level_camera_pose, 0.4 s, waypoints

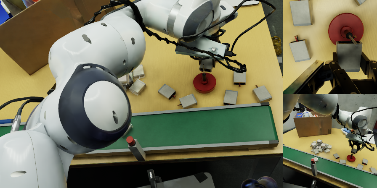R 48 788 581, 1 100 -3, -93 2 36, 41. Camera 871, -19 84 52, 98 22 0
R512697395501600497407502536041

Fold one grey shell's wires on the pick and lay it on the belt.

R513697394500600500406500534001
